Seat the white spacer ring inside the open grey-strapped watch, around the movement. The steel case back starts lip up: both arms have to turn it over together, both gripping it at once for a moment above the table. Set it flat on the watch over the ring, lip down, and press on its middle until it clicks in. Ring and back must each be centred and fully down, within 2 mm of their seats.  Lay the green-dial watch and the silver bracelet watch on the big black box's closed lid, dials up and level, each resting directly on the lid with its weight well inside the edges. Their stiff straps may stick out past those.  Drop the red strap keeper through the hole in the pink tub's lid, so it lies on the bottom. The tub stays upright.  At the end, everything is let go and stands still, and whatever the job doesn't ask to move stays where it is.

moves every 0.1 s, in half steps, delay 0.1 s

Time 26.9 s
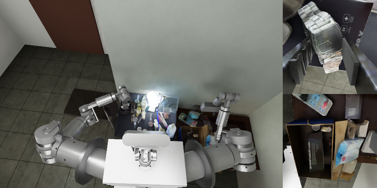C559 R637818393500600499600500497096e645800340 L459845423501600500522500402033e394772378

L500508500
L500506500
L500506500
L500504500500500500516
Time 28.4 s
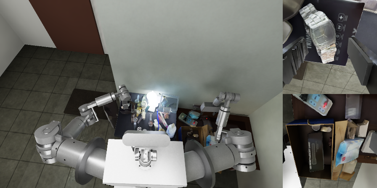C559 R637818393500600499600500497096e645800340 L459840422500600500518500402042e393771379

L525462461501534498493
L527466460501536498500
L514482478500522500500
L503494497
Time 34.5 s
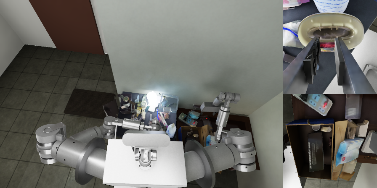C559 R637818393500600499600500497096e645800340 L541843359525597508536498407017e442767353

L503498503
hold
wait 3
L503502500
L505504497
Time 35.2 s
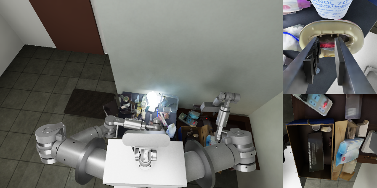C559 R637818393500600499600500497096e645800340 L543843360525597508535499407017e445765352

L507504495
L508504496
L507504498
L504504498e503490505
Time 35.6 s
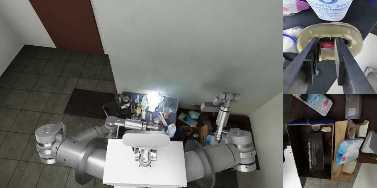C559 R637818393500600499600500497096e645800340 L544844359525597508535499407017e446764352

L501502498501500498514e501490508
L499500502503500500514
hold
hold
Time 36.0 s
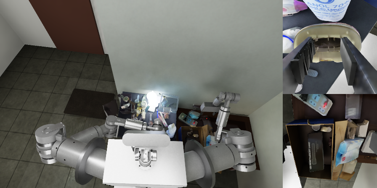C559 R637818393500600499600500497096e645800340 L545844359525596509535499406031e446763352

hold
hold
hold
hold
L500498500500500500515
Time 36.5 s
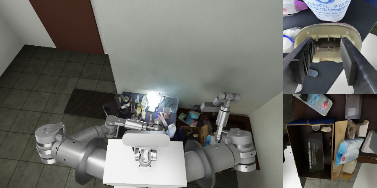C559 R637818393500600499600500497096e645800340 L545844359525596509535500406031e446763352

L500496500500500500515
L499486502500502500500
L493478502499504502500
L477472509499518507500
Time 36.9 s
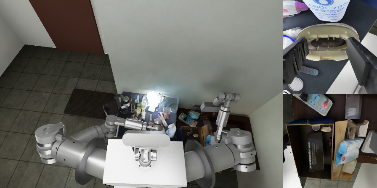C559 R637818393500600499600500497096e645800340 L544842359525597508534499406046e446762355

L463470513501528511500e484470544
L459468518502530510500e481468547
L455466519501532511500
L475480511499518507500
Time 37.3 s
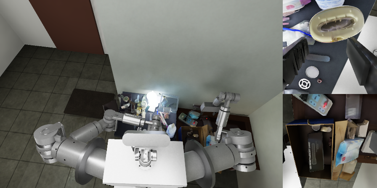C559 R637818393500600499600500497096e645800340 L536836361518598504514502401046e443758361

L496494505
hold
hold
L484514510502506501500e488506508
L443550533505520507500e461514527
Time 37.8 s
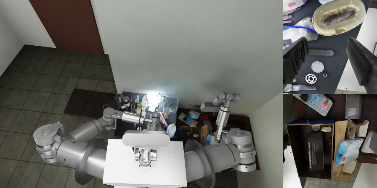C559 R637818393500600499600500497096e645800340 L533835363517599503507502400046e439757365

L392590553504536514500e430524545
L353612556503546518500e408528553
L339614547500544518500e400526549
L350598535496538517500e412522538
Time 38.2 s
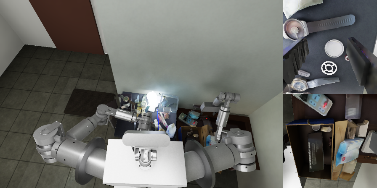C559 R637818393500600499600500497096e645800340 L509854373507600502479504402046e427761372

L401558518495524512500e445512521
L462522504499508504500e479504506
L494504500
hold
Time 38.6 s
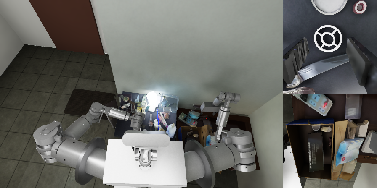C559 R637818393500600499600500497096e645800340 L492865376501600500464500407046e416763377

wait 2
L500512500
L500524500
L500526500
L500520500
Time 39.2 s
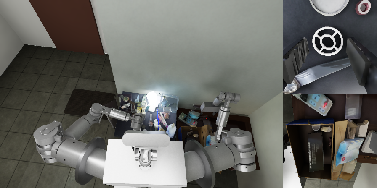C559 R637818393500600499600500497096e645800340 L492868376501600500465500406046e417765376

L500514497
L498508499
L500504500
L500502500500500500490
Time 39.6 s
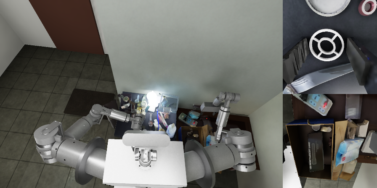C559 R637818393500600499600500497096e645800340 L492870376501600500465500406046e417766375

L500502500500500500490
L499500502
L498496499
L500500500
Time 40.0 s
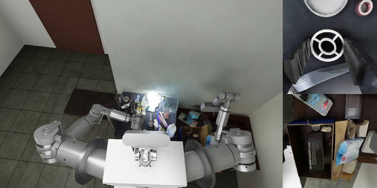C559 R637818393500600499600500497096e645800340 L492870376501600499464500407039e417766375

L500500500
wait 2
L500490500
L502482501
L513476509501492498500
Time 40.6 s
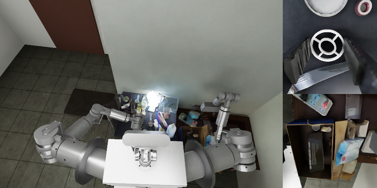C559 R637818393500600499600500497096e645800340 L492869376501600500464500407039e417765375

L525474514500486497500
L534474516500484497500
L537474515501482498500
L540472515500480497500
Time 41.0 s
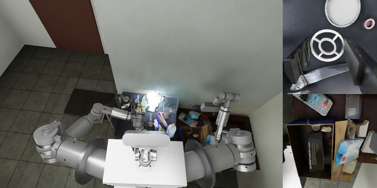C559 R637818393500600499600500497096e645800340 L497863378502600500474500403039e420763375

L538472517501480496500
L535472517501480496500
L537474515500482497500
L523486509500490500500
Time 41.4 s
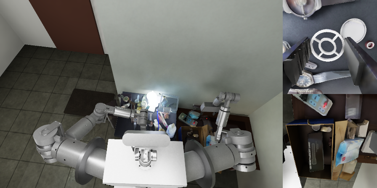C559 R637818393500600499600500497096e645800340 L506857382505600501491501400039e426760374

L506496502
hold
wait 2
L504500501501496498500e498502499
L510500503501486496500e501508493
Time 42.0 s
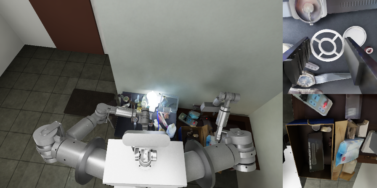C559 R637818393500600499600500497096e645800340 L507856383505600501493502400039e428759373

L519504506501474496500e504516485
L525506508502462494500e511520478
L529508506502454491500e511524475
L526510509502450491500e511528472
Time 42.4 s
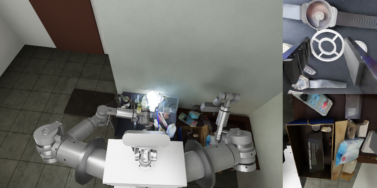C559 R637818393500600499600500497096e645800340 L511857384508600505517503401039e429762370

L522512508501448493500e512528468
L519514506499448492500e512528468
L516516503499452492500e509526471
L509516502500460494500e509520474
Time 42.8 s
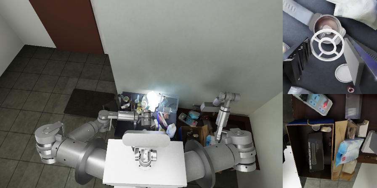C559 R637818393500600499600500497096e645800340 L516859387512599510554502416039e431768364

L504512501498470496500e507514480
L503508500497482497500e506508487
L501504498498492499500e504502493
hold
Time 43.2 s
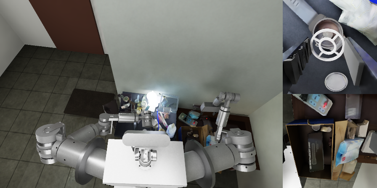C559 R637818393500600499600500497096e645800340 L517862387512599511569499428039e432771360

hold
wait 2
L502504501
L503508505
L505510504
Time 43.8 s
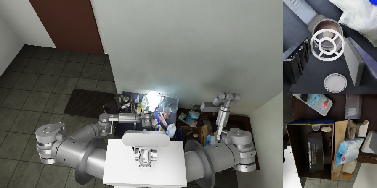C559 R637818393500600499600500497096e645800340 L518862387513599511570499429039e433771359

L505508504
L503508503
L503506503
L503506503
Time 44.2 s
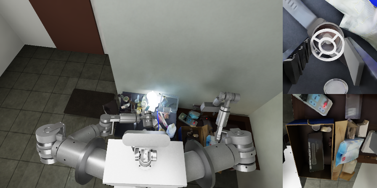C559 R637818393500600499600500497096e645800340 L519864388513599511570499429039e435771358

L503506503
L503504503e507488504
L502504501e508488506
L500502506
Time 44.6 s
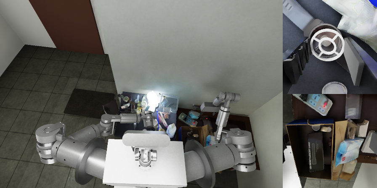C559 R637818393500600499600500497096e645800340 L519865388513599511570499428039e436770358

hold
L500502500
L500504500
L502504501
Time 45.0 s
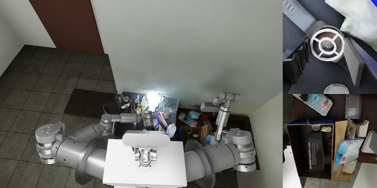C559 R637818393500600499600500497096e645800340 L519866389513599511570499429039e436769358

L500504500
L500504500
L500506500
L500506500e505490504
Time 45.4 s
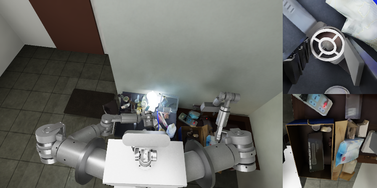C559 R637818393500600499600500497096e645800340 L519867389513599511570499429039e437769357

L500504500e506490505
L499502504
hold
hold
